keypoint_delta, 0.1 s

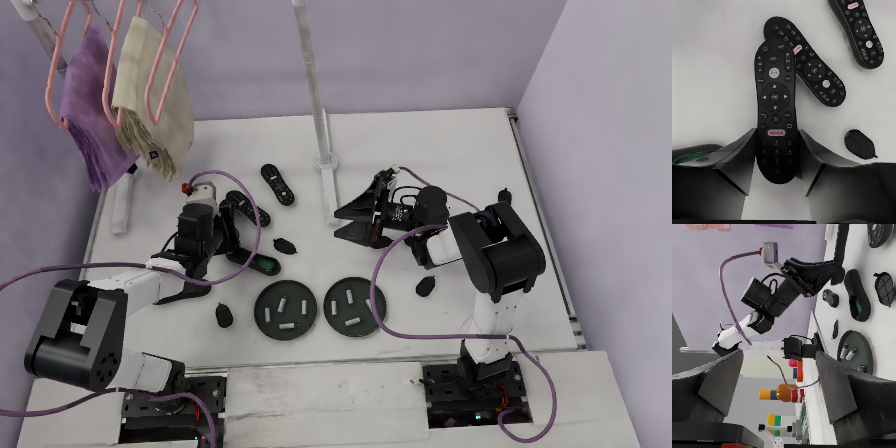R 1 799 469, -98 -2 19, -1 100 3, 79. L -269 910 505, 3 60 80, 98 -18 9, 44. Camera 967, -1 86 50, 100 1 0

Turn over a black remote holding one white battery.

R499501510498499487499508484 L561453476522444515573473522
